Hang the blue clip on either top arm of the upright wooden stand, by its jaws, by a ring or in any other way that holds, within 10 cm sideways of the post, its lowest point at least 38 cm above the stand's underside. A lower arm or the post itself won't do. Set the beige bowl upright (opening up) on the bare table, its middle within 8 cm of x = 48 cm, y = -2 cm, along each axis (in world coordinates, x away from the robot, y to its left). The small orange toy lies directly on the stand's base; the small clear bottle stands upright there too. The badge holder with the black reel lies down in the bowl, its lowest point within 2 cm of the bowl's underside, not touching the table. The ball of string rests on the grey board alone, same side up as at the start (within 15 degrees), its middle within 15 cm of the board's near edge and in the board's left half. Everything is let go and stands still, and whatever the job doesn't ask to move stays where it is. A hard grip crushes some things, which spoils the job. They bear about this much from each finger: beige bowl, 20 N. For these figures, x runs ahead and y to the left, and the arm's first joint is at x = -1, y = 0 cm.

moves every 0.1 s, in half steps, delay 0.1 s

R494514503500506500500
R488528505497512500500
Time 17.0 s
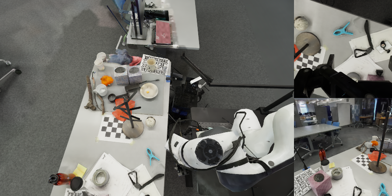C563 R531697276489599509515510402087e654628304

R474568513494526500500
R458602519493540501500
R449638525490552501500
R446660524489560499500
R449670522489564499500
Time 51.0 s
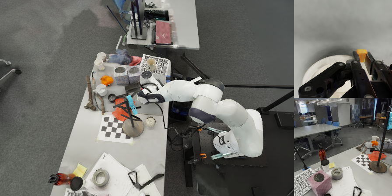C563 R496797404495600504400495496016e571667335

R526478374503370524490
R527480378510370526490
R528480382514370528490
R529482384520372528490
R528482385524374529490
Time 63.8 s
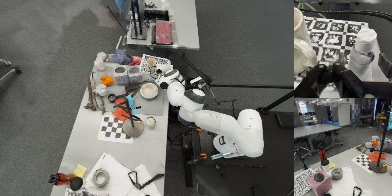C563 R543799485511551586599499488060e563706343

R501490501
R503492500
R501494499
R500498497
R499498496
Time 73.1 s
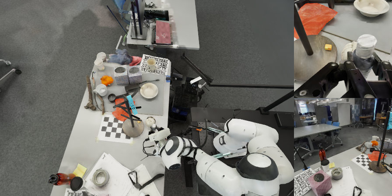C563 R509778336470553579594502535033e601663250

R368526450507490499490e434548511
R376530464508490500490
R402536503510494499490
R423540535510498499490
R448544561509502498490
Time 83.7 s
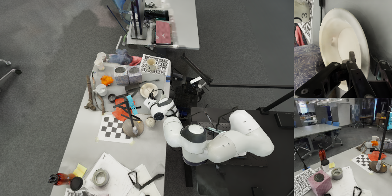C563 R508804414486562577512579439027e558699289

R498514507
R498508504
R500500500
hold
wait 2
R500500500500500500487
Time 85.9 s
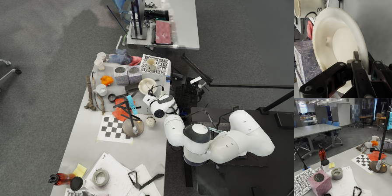C563 R505792416482560578511580441014e559693289

R520490490495502494500
R517490489496502496500
R513490491496502496500
R509490492
R505492493
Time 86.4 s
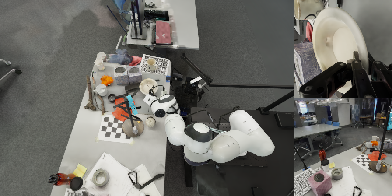C563 R507791415484561578513579440014e559691289

R502496496
hold
R499506499
R499506501
R499504501
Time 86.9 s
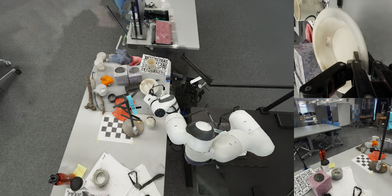C563 R508790414485562577513578439014e560688289

R498502504
R498500504
R498500504
R498500504
R498500504
R498500504
R498500504
R498500504
R498500504
R498500504
R496500504
R496500504
R494498503
R494498503
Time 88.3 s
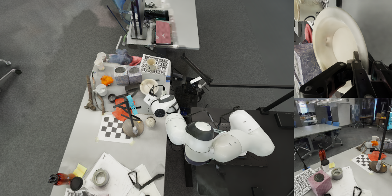C563 R508791414485562577514578439014e560688289

R497498503
hold
hold
hold
hold
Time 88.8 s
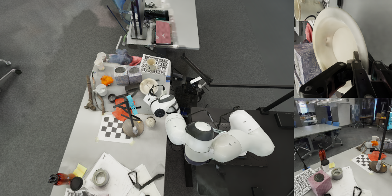C563 R507790415485562577513579440014e560688289

hold
R503492489496502501500
R507484478490504501500
R519462450480508499500
R532440422469514499500
R549422390456518494500
R559412363447518492500
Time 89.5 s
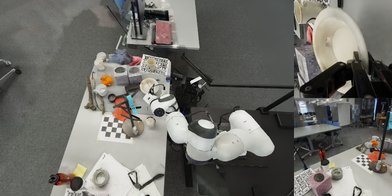C563 R508786413488564576508577437014e563680291

R560414340439516493500
R554418324436514496500
R543430312435510500500
R542444308438510500500
R543460307439510499500
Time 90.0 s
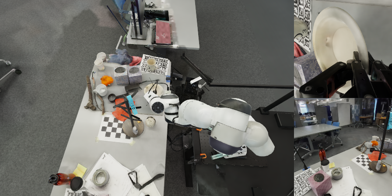C563 R515773392499582558498558418014e582648299

R544470311442510499500
R538478316455512498500
R537484323466512496500
R531498326486512494500
R524510327503516492500
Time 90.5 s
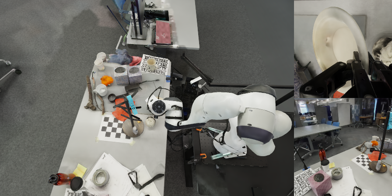C563 R518768364503594535487535407014e600635304

R521522330520516490500
R517526338530516489500e489512437
R511534355539516489500e467528419
R502538371543518488500
R487552390549518485500
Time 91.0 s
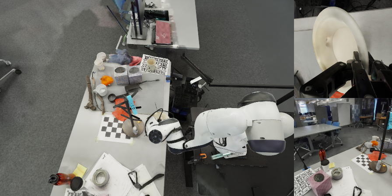C563 R520772332512589543478545413014e600636295

R474564400550518484500
R465580402550518481500
R461590403550518481500
R461596416546516482500
R464598428540512485500
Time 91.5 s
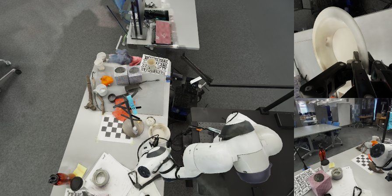C563 R517784312526574562473568431014e588652274

R473592452529508490500
R480586472520504492500
R488568487512504495500
R495554494507504496500
R497538494504504496500
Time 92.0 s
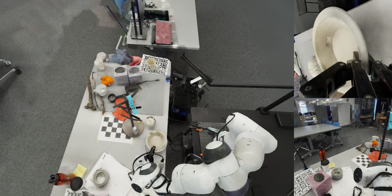C563 R513802305531563571474578443014e578674262

R500526494
R503516492e485512511
R505508490
R506500492
R505494493
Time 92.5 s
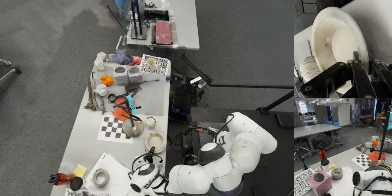C563 R512808305532562571473578444014e575680262

R506492495
R506492495
R506492495
R504492496
R501494499
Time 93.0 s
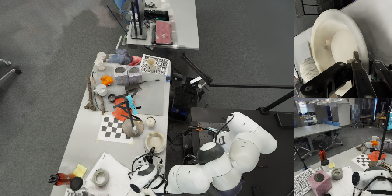C563 R513807304533562571474579444014e575680262

R501494501
R500496503
R501496501
hold
hold
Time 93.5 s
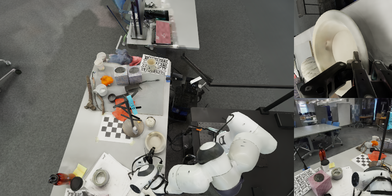C563 R513807304533561572474579445014e574680263

hold
hold
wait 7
R503500503500500500513
R503500503500500500513
R501500501500500500511
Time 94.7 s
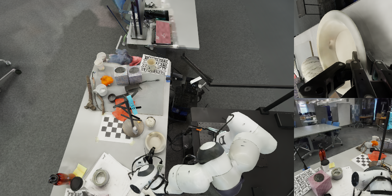C563 R513807304533561572474579445021e575680263

hold
hold
R499504499
R499504499
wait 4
R496500496
R496498493
R492488483
R487480474
R481466458
